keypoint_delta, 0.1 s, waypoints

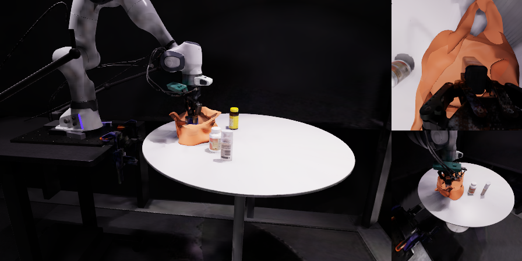R -17 361 1186, 0 100 3, -47 -3 88, 39. Camera 446, 0 33 94, 100 1 0

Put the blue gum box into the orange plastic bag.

R497504501483499529520502461
